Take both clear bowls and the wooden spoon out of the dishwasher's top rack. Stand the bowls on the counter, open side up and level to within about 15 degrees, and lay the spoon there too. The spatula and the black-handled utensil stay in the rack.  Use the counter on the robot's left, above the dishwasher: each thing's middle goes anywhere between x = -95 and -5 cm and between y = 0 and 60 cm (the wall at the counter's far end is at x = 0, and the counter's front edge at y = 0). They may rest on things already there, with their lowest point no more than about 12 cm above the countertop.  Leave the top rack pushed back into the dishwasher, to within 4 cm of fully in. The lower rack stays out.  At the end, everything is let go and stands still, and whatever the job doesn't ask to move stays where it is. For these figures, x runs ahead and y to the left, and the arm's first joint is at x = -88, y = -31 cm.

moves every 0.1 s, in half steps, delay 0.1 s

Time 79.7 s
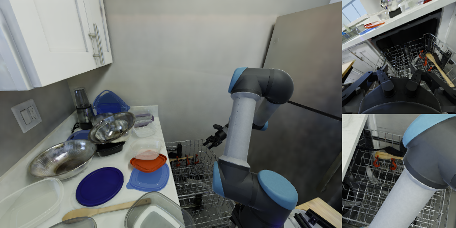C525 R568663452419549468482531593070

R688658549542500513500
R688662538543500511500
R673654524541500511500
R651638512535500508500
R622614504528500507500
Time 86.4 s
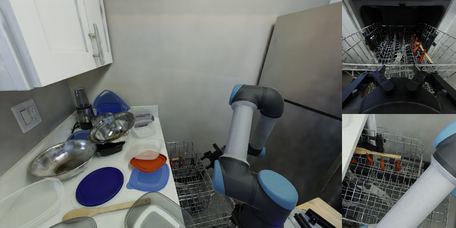C525 R561700449415550483480500598085

R448494491
R448494491
R459494491
R459494491
R458494493
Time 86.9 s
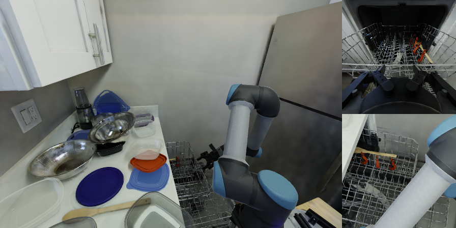C525 R554700448415550483480500598085

R454494491
R451494491
R449494490
R448494491
R448494491
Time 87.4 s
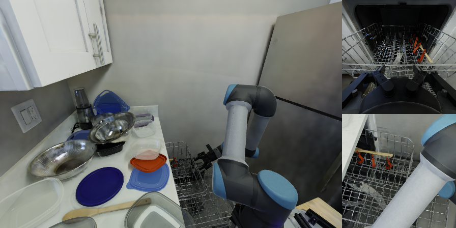C525 R547700446415550483480500598085

R448494491
R459496491
R459496491
R458496490
R454496491
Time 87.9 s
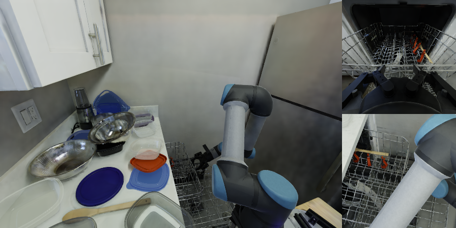C525 R541700445415550483480500598085

R449496490
R448498488
R447498487
R447498487
R447498487
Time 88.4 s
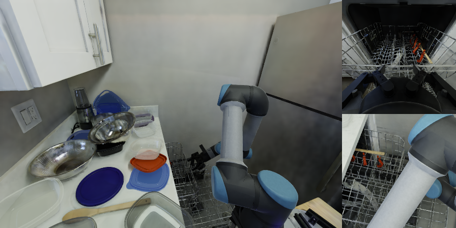C525 R534700444415550483480500598085

R457498489
R457498489
R457500489
R454500488
R451500486
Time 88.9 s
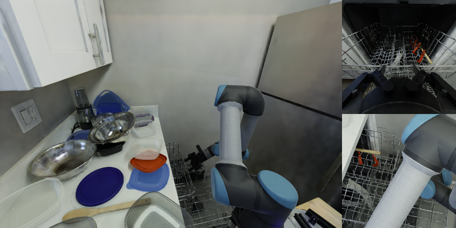C525 R528700443415550483480500598085

R448500485
R448500485
R448500485
R448500485
R458500487
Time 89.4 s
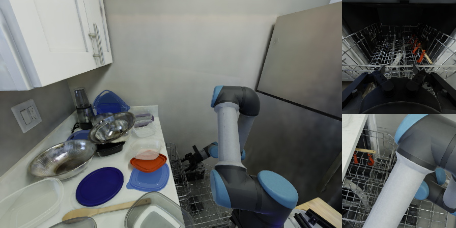C525 R521700442415550483481500598085

R458500487
R458500487
R455500487
R451498486
R448498485
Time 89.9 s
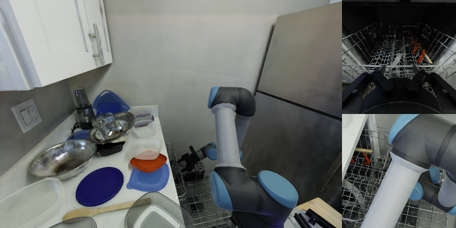C525 R515700440415550483481500598085

R448498485
R447500487
R448500485
R458500487
R458500487
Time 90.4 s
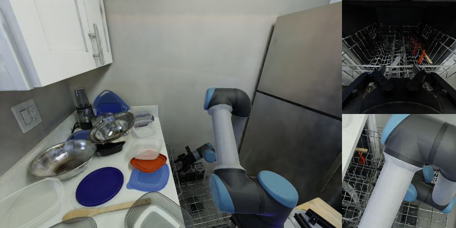C525 R508700439415550483481500598085

R457498489
R454498488
R451498488
R450498487
R448500488
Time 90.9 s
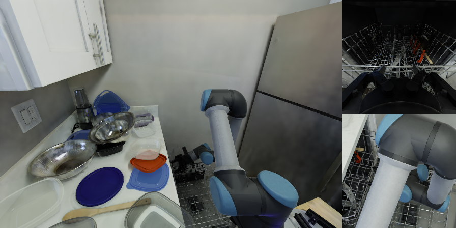C525 R501700438415550483481500598085

R448500488
R447500487
R459500489
R459500489
R458500490
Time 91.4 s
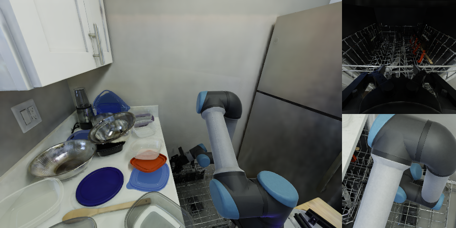C525 R495700436415550483481500598085

R455498490
R451498488
R450498487
R448500488
R448500488
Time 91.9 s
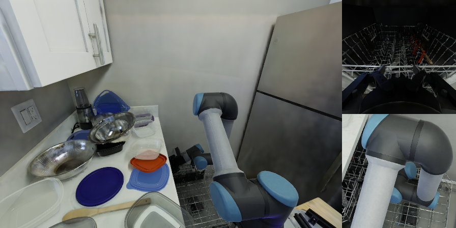C525 R488700435415550483481500598085

R448500488
R459500489
R461500490
R461500490
R461500490
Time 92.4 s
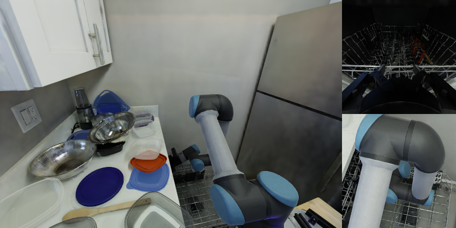C525 R482700434415550483481500598085

R461500490
R464500490
R469500490
R473500492
R478500494
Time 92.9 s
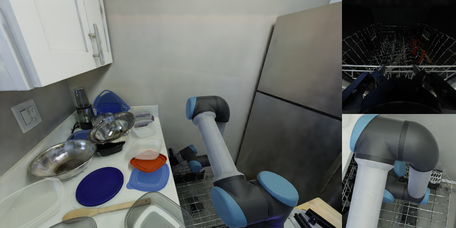C525 R477700433415550483481500598085

R496498496
R513498499
R527498502
R538496506
R544494509
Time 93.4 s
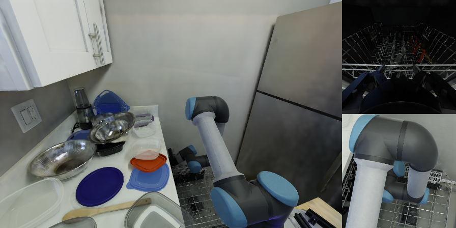C525 R478700432415550483480500598085

R534492507
R535488508
R535484508
R538480508
R542478510
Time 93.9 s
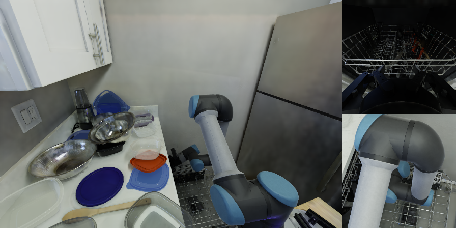C525 R483699434415550483480500598085

R544476509
R544476509
R538478508
R535476508
R535472508
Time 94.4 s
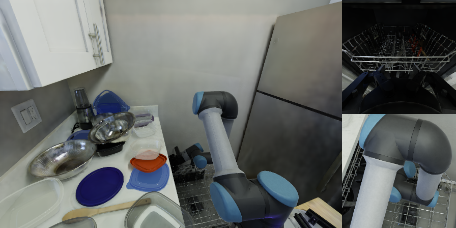C525 R489697435415550483480500598085

R535468508
R538466508
R538464508
R538464508
R538462508
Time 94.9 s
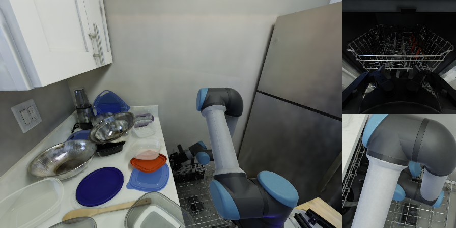C525 R495693436415550483480500598085

R534466507
R525474504
R517480503
R510488502
R504490502
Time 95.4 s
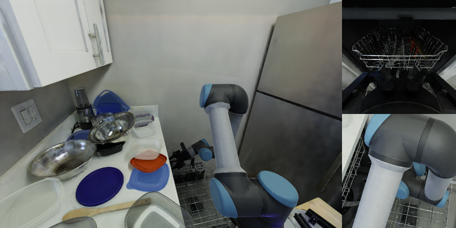C525 R499689437415550483480500598085

R503492500
R501494501
R500494500
hold
hold
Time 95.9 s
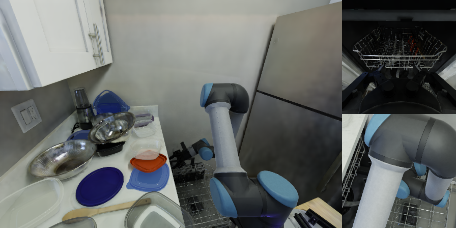C525 R499688437415550483480500598085

hold
hold
hold
hold
hold
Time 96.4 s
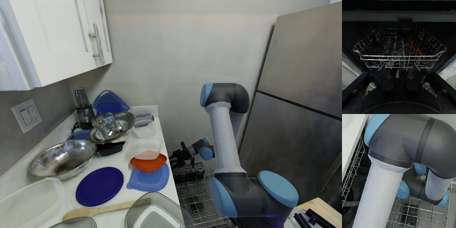C525 R499688437415550483480500598085

hold
hold
hold
hold
hold
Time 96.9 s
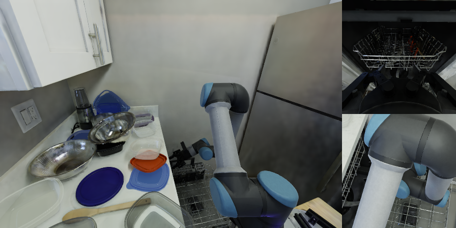C525 R499688437415550483480500598085

hold
hold
hold
hold
hold
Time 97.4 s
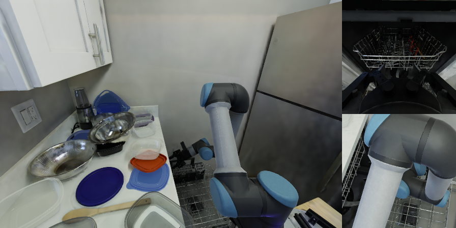C525 R499688437415550483480500598085

done
